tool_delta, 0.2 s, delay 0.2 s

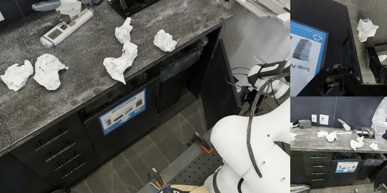R 516 1230 678, -34 93 -15, 42 0 -91, 45. Camera 942, 0 85 53, 100 0 0

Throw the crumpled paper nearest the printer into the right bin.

R476484411510500513504
